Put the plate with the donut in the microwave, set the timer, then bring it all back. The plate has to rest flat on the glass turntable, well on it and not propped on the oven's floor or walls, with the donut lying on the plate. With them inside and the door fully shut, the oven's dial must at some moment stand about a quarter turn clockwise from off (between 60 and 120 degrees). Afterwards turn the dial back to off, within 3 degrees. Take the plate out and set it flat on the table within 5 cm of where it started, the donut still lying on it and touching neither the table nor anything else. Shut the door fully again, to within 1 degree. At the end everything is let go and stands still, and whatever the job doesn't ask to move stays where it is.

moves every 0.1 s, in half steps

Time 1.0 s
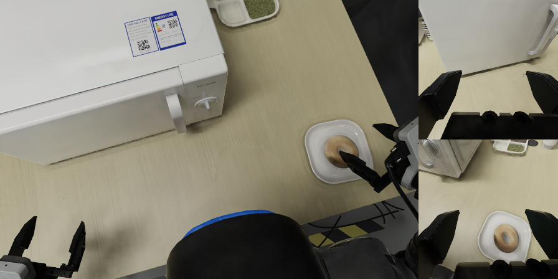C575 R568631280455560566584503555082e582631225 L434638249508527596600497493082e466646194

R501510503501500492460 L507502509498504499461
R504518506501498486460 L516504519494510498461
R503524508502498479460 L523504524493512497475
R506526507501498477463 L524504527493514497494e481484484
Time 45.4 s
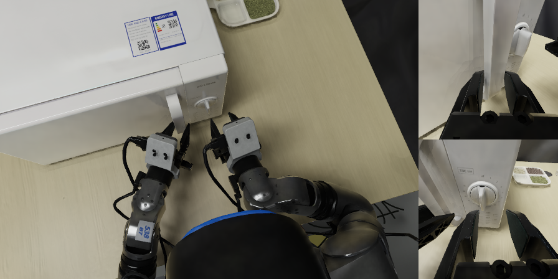C575 R506642293470536588595499532033e563641253 L485651298526523594596502472024e466651213

L496514500494496504490
L497512501
L497512501
L497512501
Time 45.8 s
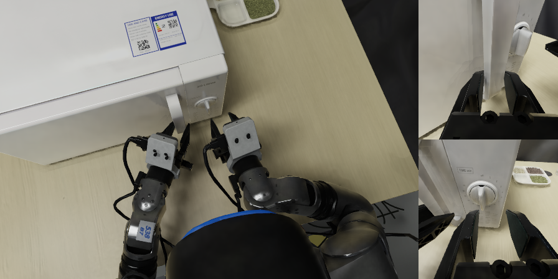C575 R506642293470537588595499532033e563641253 L485651298526523594596503473023e467651213

L497512501
R493504502 L497512501
R488506504 L497512501
R483508504 L497512501
R483504506 L497512501
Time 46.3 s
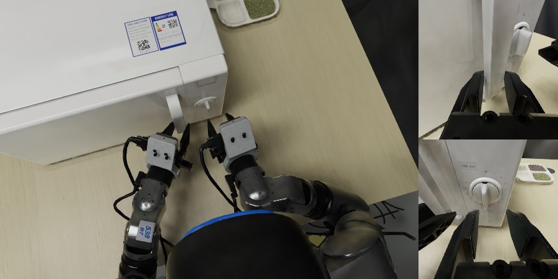C575 R504644293471538588595499532033e561641253 L485651298526523594596503473023e467651213

R484502507 L497512501
R486500508 L497512501
R487500506 L497512501
R488500504 L497512501
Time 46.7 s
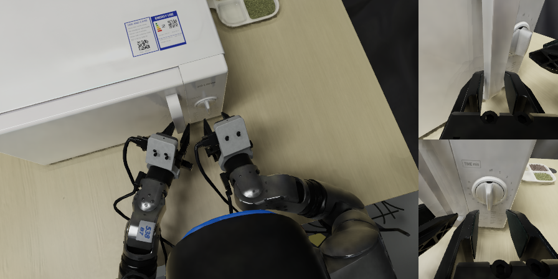C575 R503645294471538588595499532033e560642254 L485651298526523594596503473023e467651213

R491498505 L497512501
R494498509 L497512501
R494496510 L497512501
R496494511 L497512501
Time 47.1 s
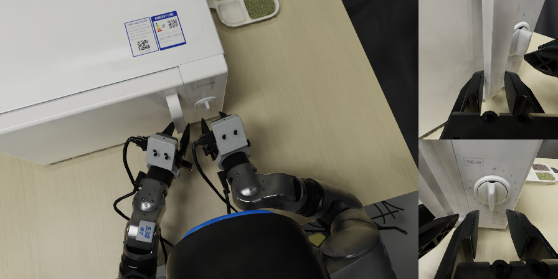C575 R502646295471538588595499532033e559642254 L485651298526523594596503473023e467651213

R496494511 L497512501
R496494511 L497512501
R496494511 L497512501
R496494511 L497512501
